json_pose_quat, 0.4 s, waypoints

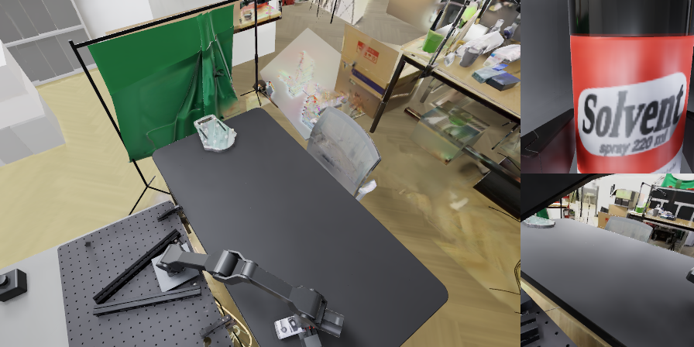R 311 -383 40, 6 1 -100, -23 -97 -2, 49. Camera 90 -495 1110, 30 54 -79, 88 -48 0
{"arm": {"position": [0.311, -0.383, 0.040], "rotation": [0.009, -0.993, 0.114, -0.027], "gripper": 0.049}}

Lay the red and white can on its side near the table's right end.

{"arm": {"position": [0.312, -0.383, 0.037], "rotation": [0.009, -0.993, 0.114, -0.026], "gripper": 0.007}}
